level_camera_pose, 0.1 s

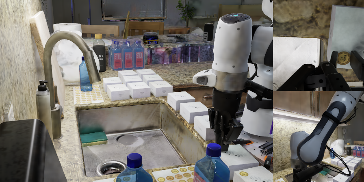R 236 399 723, 0 100 0, 26 0 -97, 18. Camera 459, 0 32 95, 100 0 0
R559600431500600500526500403018

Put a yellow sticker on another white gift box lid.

R559600431500600500526500404008
